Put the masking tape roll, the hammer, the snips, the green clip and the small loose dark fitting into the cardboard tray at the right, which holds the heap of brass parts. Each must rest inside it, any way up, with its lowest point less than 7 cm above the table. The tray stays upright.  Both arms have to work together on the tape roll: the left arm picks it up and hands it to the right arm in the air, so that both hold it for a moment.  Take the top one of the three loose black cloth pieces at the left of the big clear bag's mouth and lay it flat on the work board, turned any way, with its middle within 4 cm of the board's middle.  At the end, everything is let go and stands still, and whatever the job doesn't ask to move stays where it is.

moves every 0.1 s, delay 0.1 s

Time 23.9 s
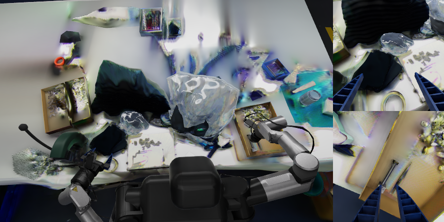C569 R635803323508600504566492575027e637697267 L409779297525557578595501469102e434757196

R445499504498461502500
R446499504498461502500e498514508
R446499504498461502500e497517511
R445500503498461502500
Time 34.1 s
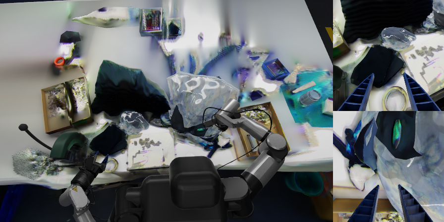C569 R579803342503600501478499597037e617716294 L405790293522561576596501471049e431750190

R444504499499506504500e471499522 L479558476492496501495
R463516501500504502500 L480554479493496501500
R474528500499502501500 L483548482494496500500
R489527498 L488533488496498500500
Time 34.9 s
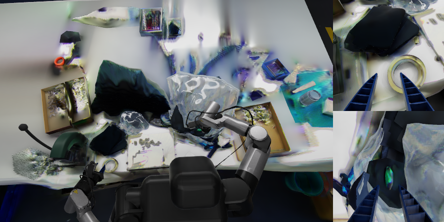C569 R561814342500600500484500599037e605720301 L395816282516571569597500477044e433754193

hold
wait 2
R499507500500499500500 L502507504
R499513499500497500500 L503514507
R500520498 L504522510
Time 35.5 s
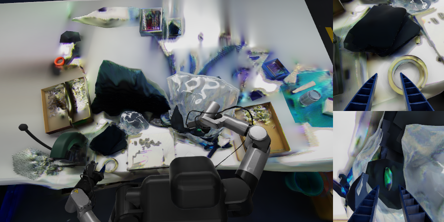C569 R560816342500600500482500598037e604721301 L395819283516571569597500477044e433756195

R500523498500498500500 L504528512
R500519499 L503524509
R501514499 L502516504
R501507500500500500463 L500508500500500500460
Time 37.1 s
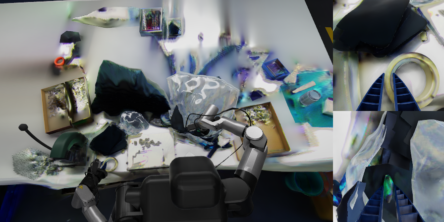C569 R561821341500600500481500598019e604721301 L397827287516571569597500477014e433758198

R504453501 L503459503500501500486
R513453504 L511449508500504501488
R521461505501500499490 L519445511500505501488
R538479504501500497490 L533457517500510501488
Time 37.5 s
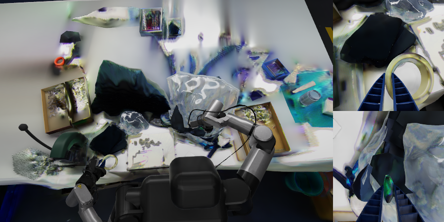C569 R566805341500600499481501598019e610713299 L402808290519570568597499474013e431754195

R548492504e522483486 L543472521500514501490
R562500502500500497490e525486481 L553486526500516501490
R570500503500501496490 L558493528500518501490
R571500504501502497490 L561496528500518500490
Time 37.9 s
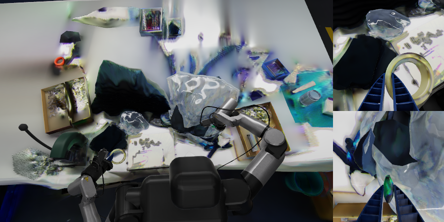C569 R588802343504600501479500598019e619707293 L421801300532571563589500454013e426753198

R572501502501501497490 L561495527501518500490
R572501502501501496490 L562496526501518500490
R572500502500502496490 L561496526500518500490
R567500502500502497490 L562496525500518500490e482505543
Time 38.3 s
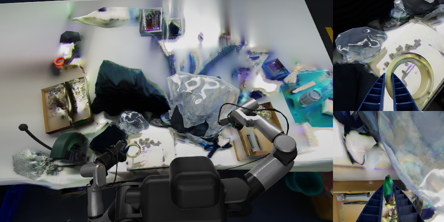C569 R616802345508600502478500598019e626705287 L445800311546571553575500434013e421757210

R564500503501502497490 L562496525501518500490e484504547
R551510502 L563497523500518500490
R539519501501502498490 L562497523500517500490
R521538500 L562497522501517500490
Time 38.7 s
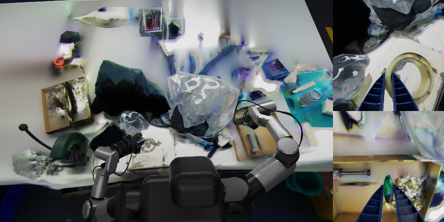C569 R638806347512599503479499598019e627709285 L470799321558571540557500418013e418760230

R512551499 L563498522500516500490e506503559
R504547497e488536507 L564498521500516500490e510499561
R502535497e490529504 L562497521501516500490
R499524499 L563497520501516500490
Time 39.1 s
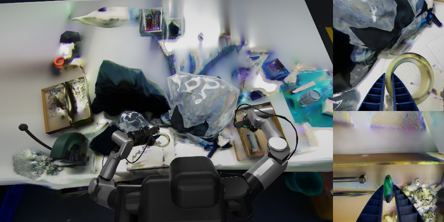C569 R641823347512599503480500598019e623719287 L495799330565571527538500408012e423761253

R500518499 L563498519500516500490
R501508500500500500515 L555498516500514500490e529490549
R499503500500500500515 L547498513500512500490e525487541
R500500501500500500513 L531499510500508500490
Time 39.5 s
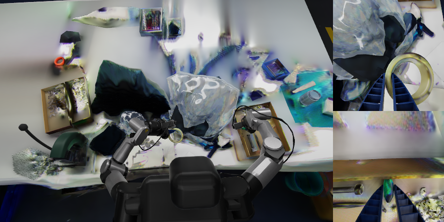C569 R641827346512599503480500598030e621723288 L517799337569571513519500402012e434760272

L521498506500504500490
L509500502
L503499500
Le496497502
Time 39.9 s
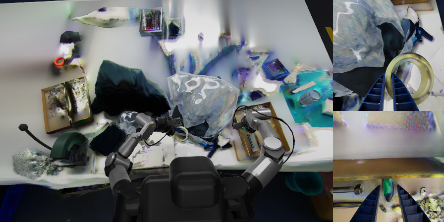C569 R641827346512599503480500598033e621723288 L522798339570571511515500401012e438758278

hold
hold
hold
hold
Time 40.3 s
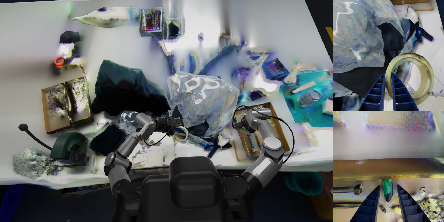C569 R641827347512599503480500598033e622722288 L523798339570571511515500401012e437757278

R500493500
R500487500
R500469500
R500455500
R494443501501500501510
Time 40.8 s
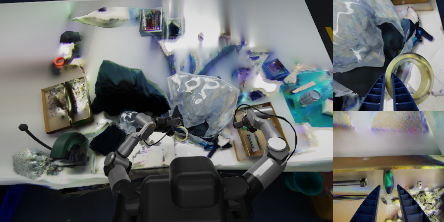C569 R640816346512599502480500598033e625716286 L522798339570571511515500401012e437757278

R486438500500501503510
R472452498500501506506
R463468496500502508500
R449482489499502511500
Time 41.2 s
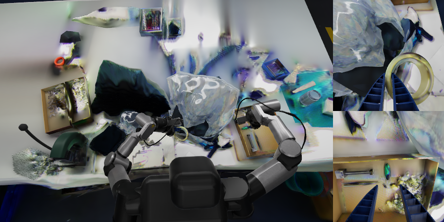C569 R630798344504600501483500599042e629705282 L522798339570571511515500401012e437757278

R441486489500503513500
R436489486500503513500
R436491484501503513500
R435493482501502513500e507500489
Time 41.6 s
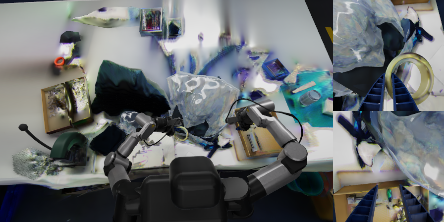C569 R604793339485599501489497599042e631702279 L522798339570571511515500401012e437757278

R436494480501502512500e506503490
R436495479502502512500
R436496478503502512500
R436497477503501512500
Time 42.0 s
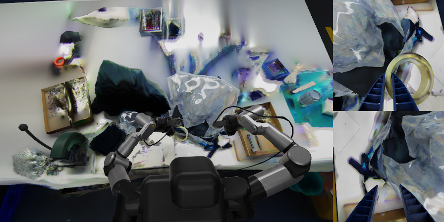C569 R578790331468594505495493600042e633702276 L522798339570571511515500401012e437757278

R436497477504501511500
R436498476504501511500
R434499474504501512500e499519502
R437501474503501511500e497526505
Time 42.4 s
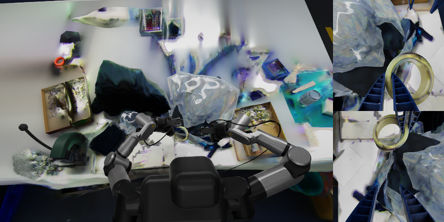C569 R552789323454588513500486599042e633706276 L522798339570571511515500401012e437757278

R438501474503500511500
R446513483503499508500
R453525489501499505500
R467529495
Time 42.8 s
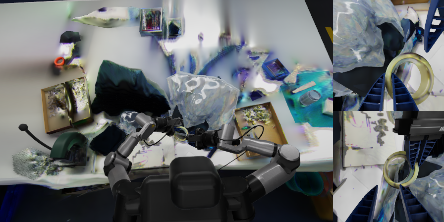C569 R530794317444581517503481598042e629718280 L522798339570571511515500401012e437757278

R478526500
R487521503e488526503
R489516501e490521501
R494509501500501501460
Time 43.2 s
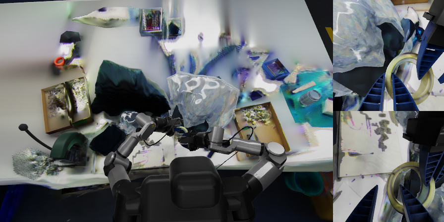C569 R523802318444581517503482598042e623728283 L522798339570571511515500401012e437757278

R498503500500500500460
R501502499500500500472
R500501498499500500487
R500501498499500500488
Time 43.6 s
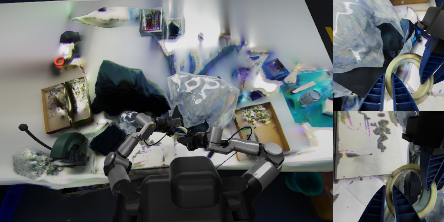C569 R523803319443581517503481598014e622730283 L523798338570571510515500401012e437757278

R501501498500500500488
R501501498
R500501498
hold
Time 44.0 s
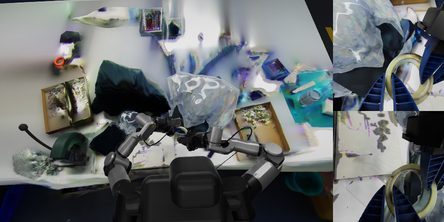C569 R523803319443580517503481598013e622730283 L523798338570571510515500401012e437757278

R500501498
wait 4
L499501501500500500527
L499501501500500500527
L500500501500500500520
R500498501
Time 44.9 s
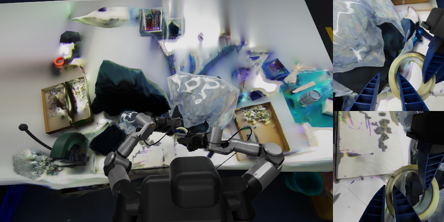C569 R523803318444581517503482598012e622730283 L522798339570571511516500401037e437757278

R500498501
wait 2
L496496498
L492491498
R502494501 L482480498
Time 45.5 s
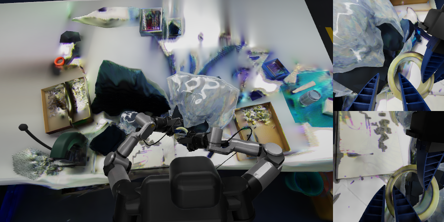C569 R523803318444581517503481598012e623729283 L521796338570571510515500401037e435756278

R504488501499501500490 L476473497
R522485501498505500490 L479477499e475482501
R538485501498508500490 L485485500e478482502
R557492501497511499490 L492494500
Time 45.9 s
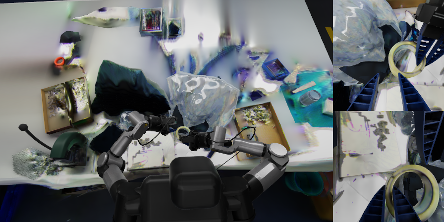C569 R531798318444581518509484598012e628722278 L513787337570571510515500401037e429752278

R565498499495513499490 L498498500
R571502499495514498490e524460459 L501501499500501500491
R571502500496514498490e517459462 L502502500500501501491e496492505
R572503500496514498490 L504506502500503502494e499490509
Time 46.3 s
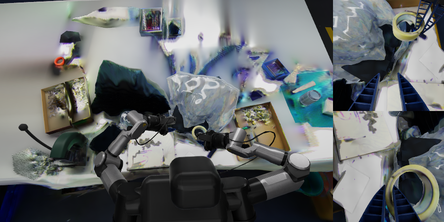C569 R556796318448582523527490596012e637706265 L513787337570571510514500401029e427750279

R574504500496514498490 L504508503500505503500
R574504500497515498490 L506511503500506504500
R574504500497515497490 L509512503500508504500
R572504498497514497490 L512515504500510505500
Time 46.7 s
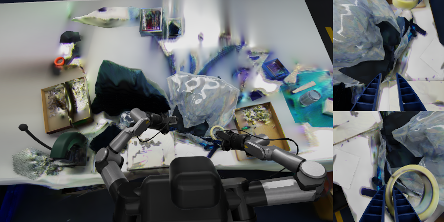C569 R583796319453583529545494589012e639691257 L515792339567574504505501400029e430746284

R547503499499509497490 L508510503500506504500e510489515
R549504498498510497490 L509511503500507504500e513487516
R558502498498512498490 L509519506501511507500
R575503499499514496490 L514524505500513507500
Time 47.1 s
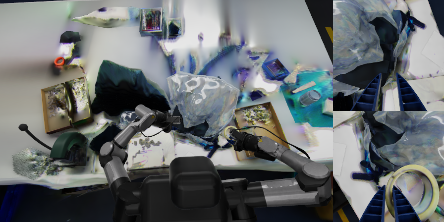C569 R605797319460585534558495582012e637684254 L519798340561579496492501400029e438743290

R573502498499514497490 L513525504500511506500
R572501498499515497490 L510525504500508505500
R571501499500514496490 L507523502500505504500
R571501499500513496490 L504520501499503503500e516496506
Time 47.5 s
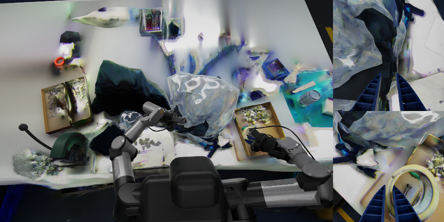C569 R633797319470586541573493568012e637683253 L523807342554583489479500402029e449742295

R570502498501513497490 L502517501e510496504
R570503499501514496490 L501514502
R560516497500512496490 L501509500
R547527498501509497490 L501506499
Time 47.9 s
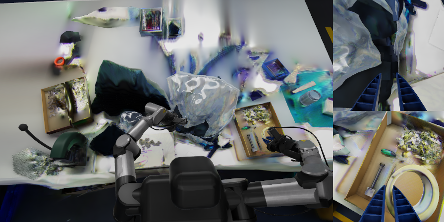C569 R660799320483587547583488554012e639690254 L524813342553584488478499402029e453741296

R528543497501506499490 L500503500
R517552497500503500490 L500502499
R505545497e501548498
R502532499e499535496
